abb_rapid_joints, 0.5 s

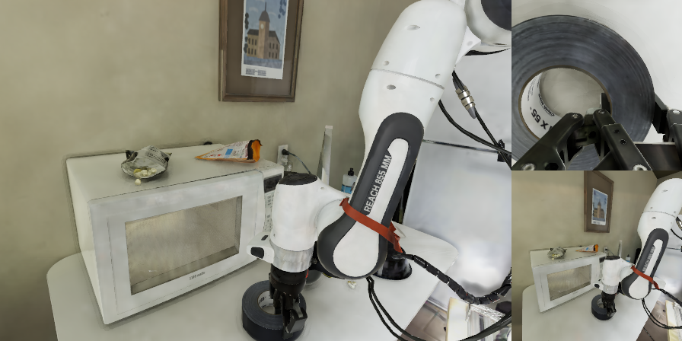R joints 5 18 10 -148 -15 166 -29, 416 130 38, 0 0 -100, -83 55 0, 41. Camera 197 552 534, 57 -76 -29, -79 -61 5
MoveAbsJ [4.7,18.4,9.7,-147.8,-15.4,166.4,-28.8], vmax, fine, tool0;
g_MoveTo 41.4;

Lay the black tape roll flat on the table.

MoveAbsJ [4.7,19.4,9.4,-147.6,-15.6,167.1,-28.7], vmax, fine, tool0;
g_MoveTo 8.8;
